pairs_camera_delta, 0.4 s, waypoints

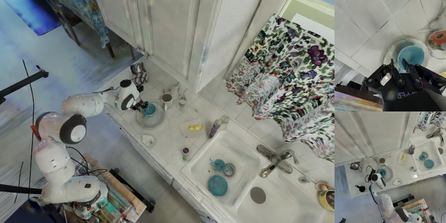R -190 -11 1320, 15 46 88, 98 -17 -8, 36. Camera 1438, 0 -45 -89

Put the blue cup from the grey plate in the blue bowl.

position x=+3 y=-3 z=+7 rotation rx=+1.2 ry=-1.0 rz=-1.2 grip=-36
